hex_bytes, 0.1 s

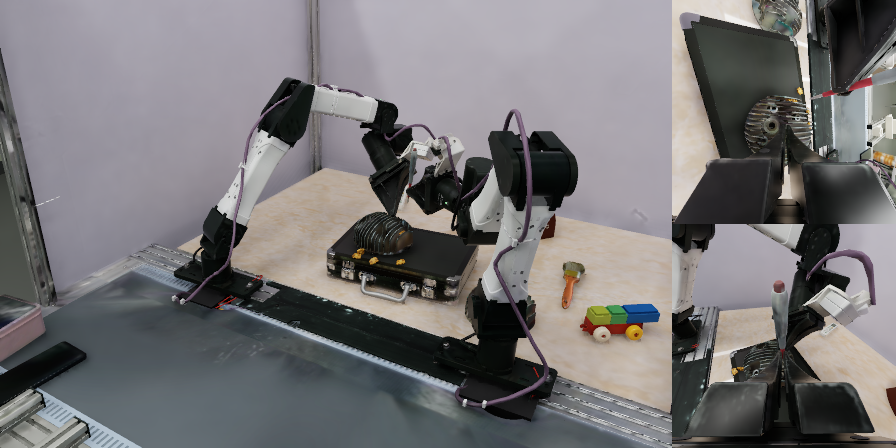R 163 457 1158, -61 -12 79, 80 -10 60, 4. L 132 528 1208, 39 56 -73, -50 -54 -68, 0. Camera 670, 0 42 91, 100 0 0

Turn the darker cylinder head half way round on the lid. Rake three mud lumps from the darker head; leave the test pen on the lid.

7C18048028007DB81DFFF7EC7E68107FC80B804FFF
